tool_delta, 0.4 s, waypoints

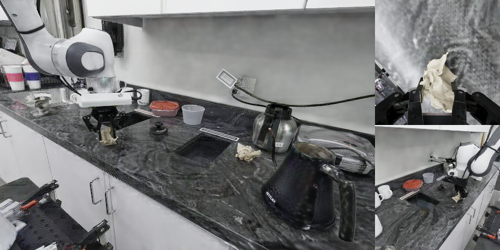R -266 305 607, 0 100 1, 91 -1 42, 43. Camera 335, 3 36 93, 100 -7 0

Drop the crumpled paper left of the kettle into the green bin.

R500498457501500500460
